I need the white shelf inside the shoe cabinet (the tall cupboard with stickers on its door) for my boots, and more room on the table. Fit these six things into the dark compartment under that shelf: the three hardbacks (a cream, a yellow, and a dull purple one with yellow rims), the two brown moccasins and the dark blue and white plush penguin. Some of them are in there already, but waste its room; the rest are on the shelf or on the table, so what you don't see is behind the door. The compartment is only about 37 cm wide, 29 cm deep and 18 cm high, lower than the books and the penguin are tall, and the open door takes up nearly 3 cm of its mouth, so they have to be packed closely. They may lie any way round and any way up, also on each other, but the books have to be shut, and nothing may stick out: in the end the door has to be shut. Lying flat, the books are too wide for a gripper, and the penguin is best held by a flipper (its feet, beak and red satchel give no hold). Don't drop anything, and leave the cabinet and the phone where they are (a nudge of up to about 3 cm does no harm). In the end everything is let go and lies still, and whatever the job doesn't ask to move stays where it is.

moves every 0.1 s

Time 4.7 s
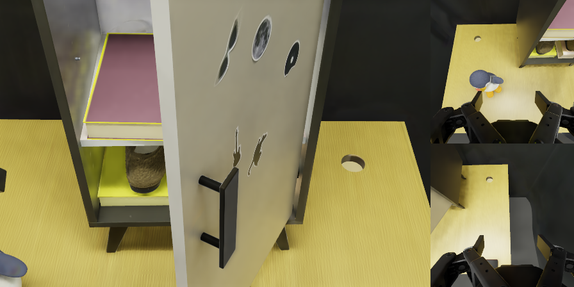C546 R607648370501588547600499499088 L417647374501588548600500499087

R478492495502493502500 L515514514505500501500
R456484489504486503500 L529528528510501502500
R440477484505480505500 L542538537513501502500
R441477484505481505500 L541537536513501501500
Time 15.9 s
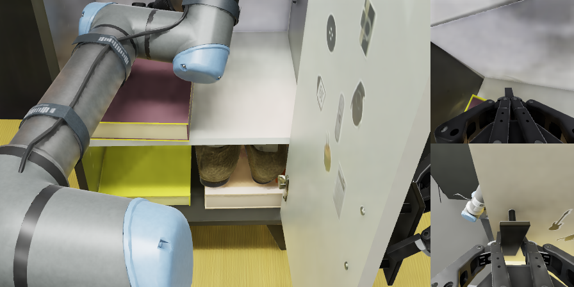C546 R543623337423564494492500600032 L467660484453569555588536531000

L500503481
L501499474
L502499470
L502500469
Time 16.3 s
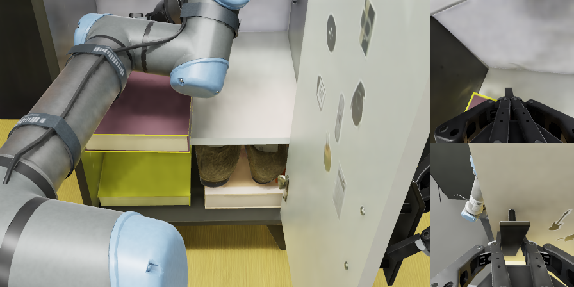C546 R543623337423564494492500600032 L467659475452568555588536531000

L502501474
L501501479
L501493489
L501484495
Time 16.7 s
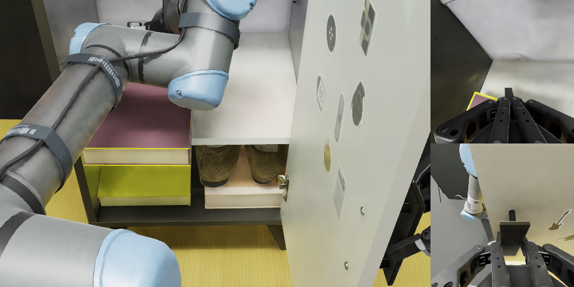C546 R543623337423564494492500600032 L467657468452569555588536531000

L502478484500506505500
L501477468502513510500
L501481447504520517514
L500485439506523520507
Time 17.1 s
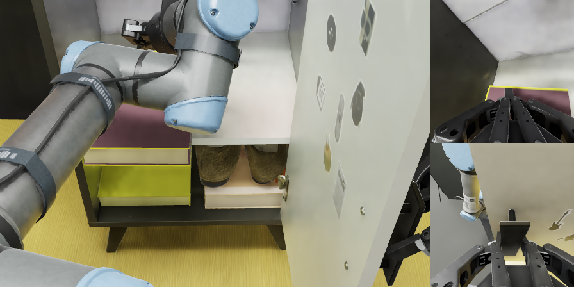C546 R543623337423564494492500600032 L468650455454560565586547518006

L501487433507524522522
L501487433507523521510
L501488433508522522529
L501490433508523522516
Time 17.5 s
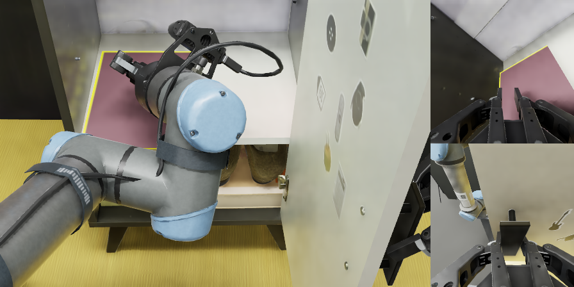C546 R543623337423564494492500600032 L468645431462541583572569500029

L501493434509523524529
L502495436509522524516
L503505442510520525529
L503511447510520525516
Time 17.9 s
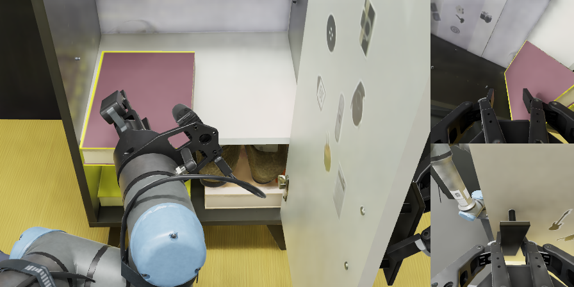C546 R543623337423564494492500600032 L469644408477520595546588493058

L502527460509518526522
L501536470509517527509
L501547484508516528508
L500549490508515529500
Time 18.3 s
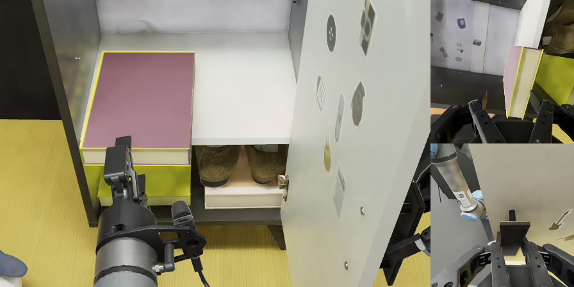C546 R543623337423564494492500600032 L469657397495503600512599497074

L499533497505509519500
L499515499502503508500
hold
hold
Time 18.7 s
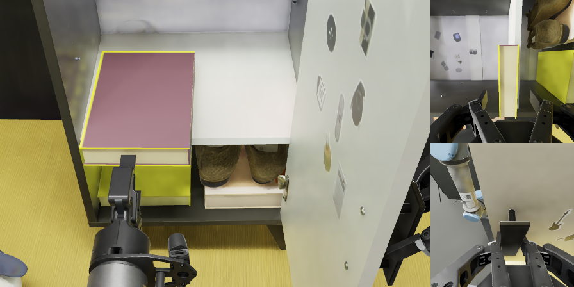C546 R543623337423564494492500600032 L469663397500500600500600500074

hold
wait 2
L501501514
L502502527500501500500
L502502536
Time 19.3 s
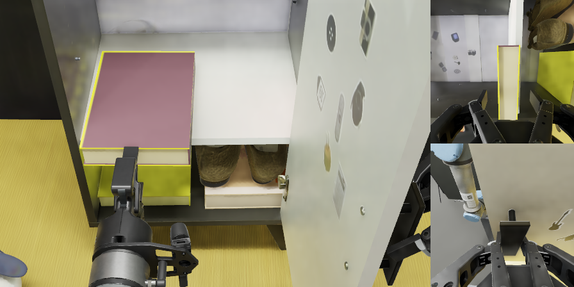C546 R543623337423564494492500600032 L469663403501500600500600500074

L501502535
L500500529500500501486
L500501524500500501486
L500501513500500501460
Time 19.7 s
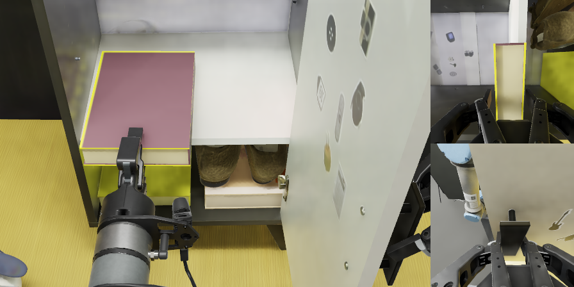C546 R543623337423564494492500600032 L470663413501500600500600500060

L500501506500500500460
L499500500500500500460
L499501500499500500460
L499501500499500500460
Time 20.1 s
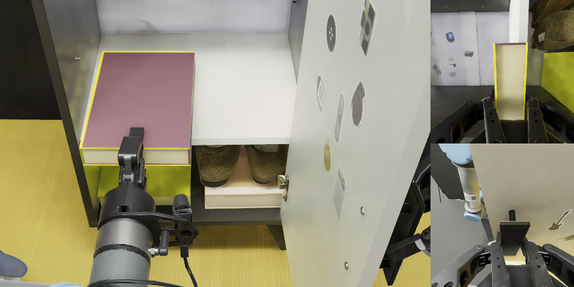C546 R543623337423564494492500600032 L470663414501500600500600500044

L499501500499500500460
L500499498502500500490
L500496497504500500490
L501494495506500500490
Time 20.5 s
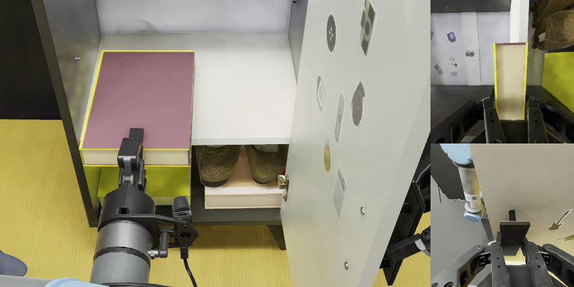C546 R543623337423564494492500600032 L470663413501497600500600503044

L502492495506500500490
L502494496504500500490
L500496498
L500497500
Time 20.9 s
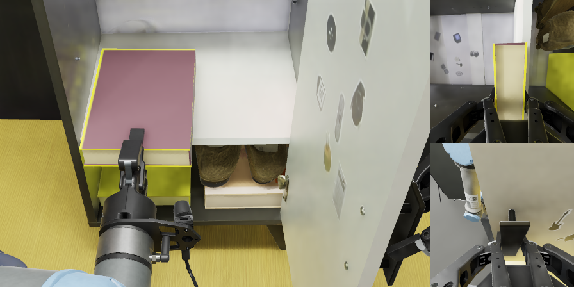C546 R543623337423564494492500600032 L470662412501494600500600506044

L500497500
L500497500
L500498499
L500498499
L500498499
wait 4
L505499484
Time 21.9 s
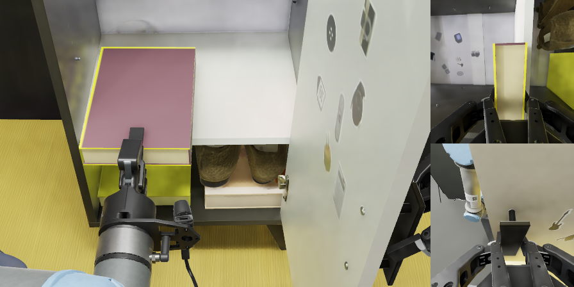C546 R543623337423564494492500600032 L470661411501493600500600507044

L510498468
L518498452
L522499449
L528500445500499500490
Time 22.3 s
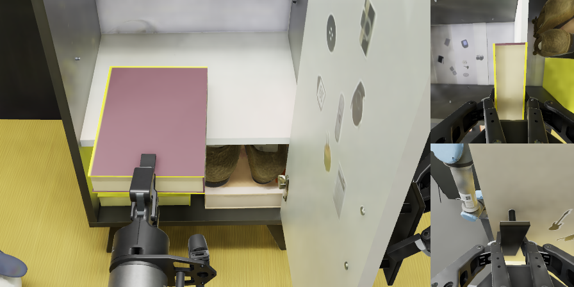C546 R543623337423564494492500600032 L477660395501493600500600507044

L529500444
L531500442
L531500442
L531502444499499500490
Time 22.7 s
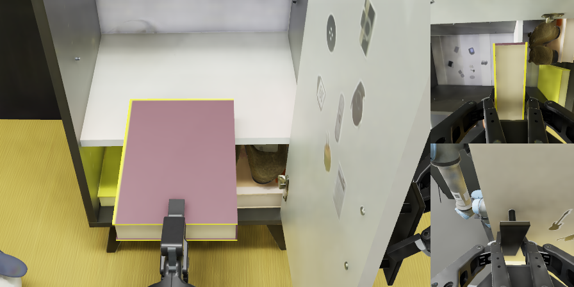C546 R543623337423564494492500600032 L488660374500493600500600507044

L531504446
L529516462
L527526475499501501490
L523538492499502501490
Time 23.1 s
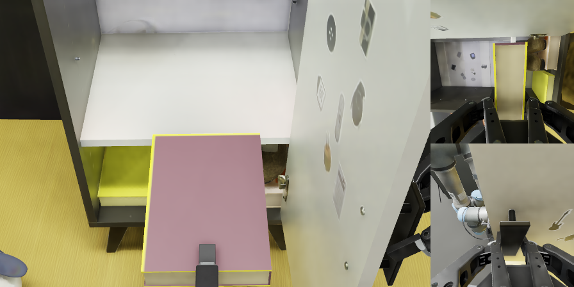C546 R543623337423564494492500600032 L498666361500494600500600506044

L523542497
L518540506499502500490
L515534509
L507519508
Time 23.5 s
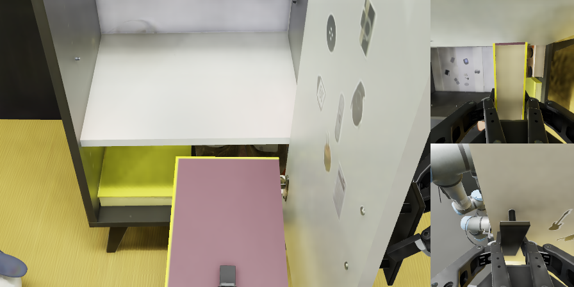C546 R543623337423564494492500600032 L505679362502495600500600505044

L503509504
hold
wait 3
L500501511499501501490
L501501523
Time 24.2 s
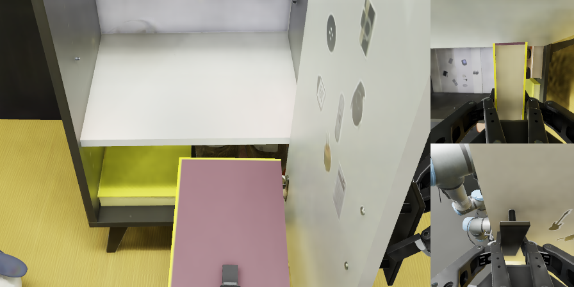C546 R543623337423564494492500600032 L505680365503495600499600505044

L500501531499502501490
L501501531
L501501536
L502501541500501500490
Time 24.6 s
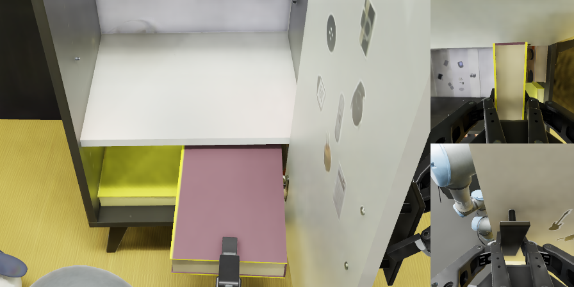C546 R543623337423564494492500600032 L505680377505496600499600505044

L502501546500502500490
L502502548
L503502547499502500490
L500500500500500500490
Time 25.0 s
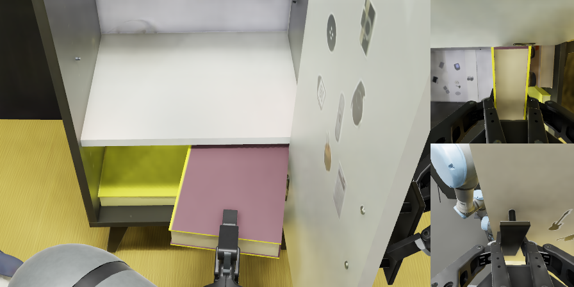C546 R543623337424564494492500600032 L505680390507495600499600505044

L500500500
L500501478
L500500502
hold
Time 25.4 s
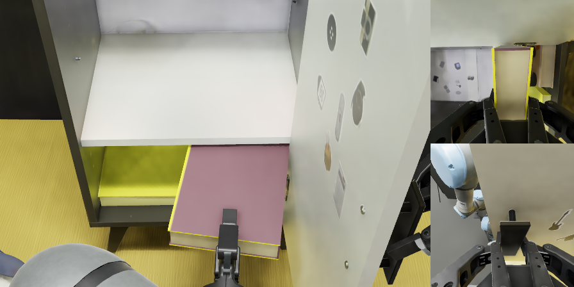C546 R543623337424564494492500600032 L505680387506495600500600505044

hold
hold
L498501496499500500518
L497500492499499500518
L496498490499498499518
